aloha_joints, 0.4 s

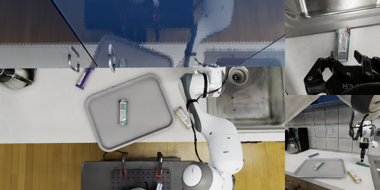R joints -66 56 52 -91 -49 121 -86, 620 -293 53, -1 1 -100, -99 11 1, 64. Camera 360 -14 1414, 12 -1 -99, 0 -100 1
[-1.149, 0.971, 0.900, -1.586, -0.853, 2.114, -1.500, 0.73]

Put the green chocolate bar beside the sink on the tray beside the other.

[-1.146, 1.013, 0.869, -1.592, -0.891, 2.158, -1.515, 0.74]
